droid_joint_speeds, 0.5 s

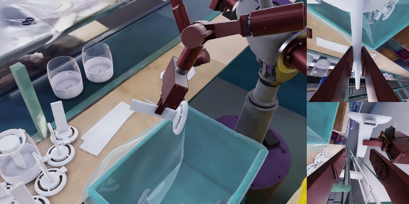R joints 48 111 -47 -103 -18 80 39, 484 113 264, 64 76 14, -36 13 93, 42. L joints 108 -70 -130 -87 61 -50 -28, 544 211 308, 39 -3 -92, 33 94 11, 11. Camera 751 803 950, -22 -68 -70, -95 30 0

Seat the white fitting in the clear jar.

[-0.02, 0.05, 0.02, -0.05, -0.18, 0.02, 0.19, 0.54, 0.00, 0.00, 0.00, 0.00, 0.00, 0.00, 0.00, 1.00]
